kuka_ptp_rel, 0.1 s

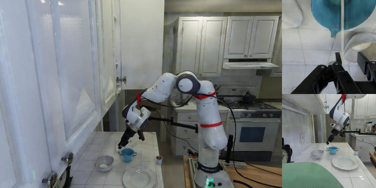R joints 4 13 -13 -133 90 162 -109, 585 -103 125, 57 19 -80, -30 95 1, 35. Camera 261 850 758, 17 -96 -23, -99 -17 0

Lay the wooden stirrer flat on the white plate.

PTP_REL {A1 -0.11, A2 1.15, A3 0.19, A4 0.94, A5 1.31, A6 -0.25, A7 -1.22}
GRIP(28.4)
